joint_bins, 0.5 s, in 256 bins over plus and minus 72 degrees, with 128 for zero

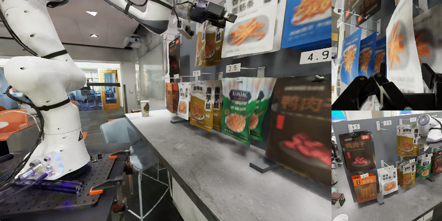R joints -9 -15 13 -121 -62 144 79, 643 -31 507, 72 -51 -48, 58 82 0, 59. Camera 316 -531 291, 13 97 -19, 99 -14 -3

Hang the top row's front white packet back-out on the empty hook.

126 128 129 128 128 128 128 174
